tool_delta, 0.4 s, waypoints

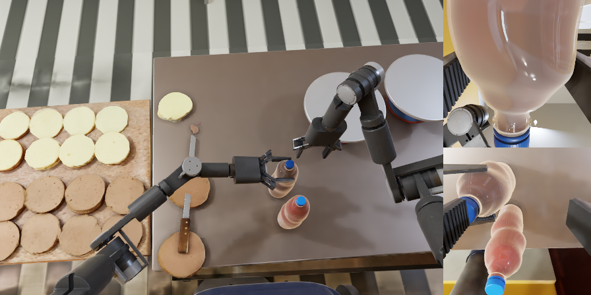R 263 1014 422, -5 100 -4, 100 5 1, 75. L 216 1107 411, 98 17 7, -7 1 100, 63. Camera 1326, -1 91 41, 100 1 0

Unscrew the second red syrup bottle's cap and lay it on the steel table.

R489443467494505499500 L500500500500500500459
